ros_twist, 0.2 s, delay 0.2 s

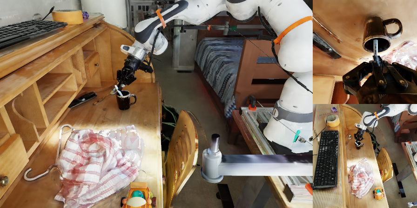R 696 -246 119, 44 49 -75, -75 67 1, 10. Camera 469 652 532, 4 -87 -48, -100 -5 0

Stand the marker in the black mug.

twist: {linear: {x: 0.000, y: 0.000, z: 0.000}, angular: {x: 0.00, y: 0.00, z: 0.00}}
gripper: {position: 0.000}
